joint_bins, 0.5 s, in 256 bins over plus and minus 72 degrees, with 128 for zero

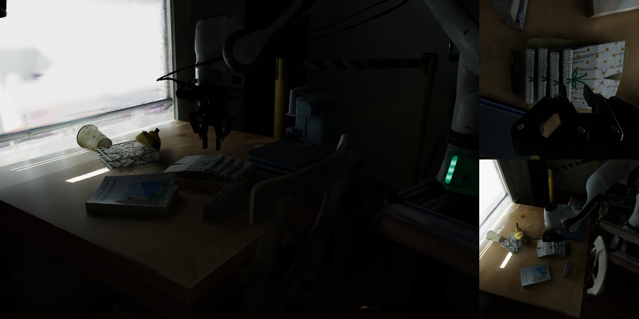R joints 33 37 12 -96 -11 133 107, 496 475 106, 2 1 -100, 83 56 3, 36. Camera -438 1104 449, 75 -58 -33, -62 -79 0

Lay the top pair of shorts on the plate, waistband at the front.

128 128 128 128 128 128 128 104
